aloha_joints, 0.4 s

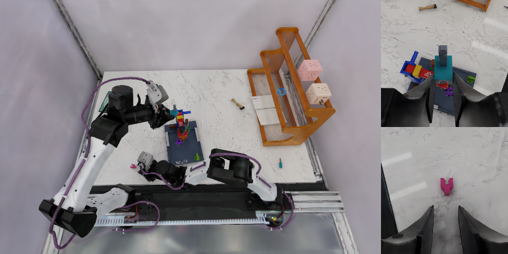R joints 77 131 69 47 10 1, 148 260 31, 37 89 -26, 92 -38 0, 29. L joints -22 62 71 -35 38 19, 250 103 326, 43 -83 -34, -89 -45 -3, 20. Camera -167 28 953, 50 0 -87, -1 -100 -1
[-0.383, 1.081, 1.246, -0.610, 0.656, 0.328, 0.23, 1.352, 2.285, 1.200, 0.814, 0.182, 0.020, 0.34]

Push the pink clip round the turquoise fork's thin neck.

[-0.383, 1.081, 1.246, -0.610, 0.656, 0.328, 0.00, 1.344, 2.341, 1.291, 0.777, 0.176, 0.019, 0.35]
